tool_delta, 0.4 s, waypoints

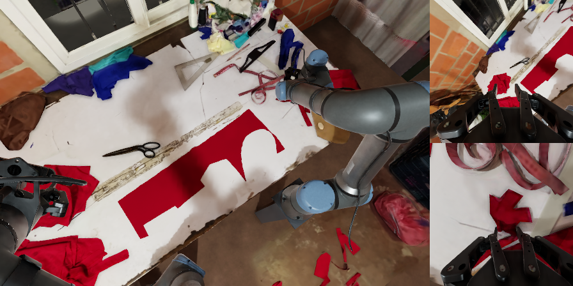R 410 1096 647, 0 100 0, 41 0 91, 46. L -355 490 88, -34 81 48, 88 45 -13, 45. Camera 1112, 0 94 34, 100 0 0

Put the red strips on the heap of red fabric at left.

R595427406502519481459 L500500500500500500501
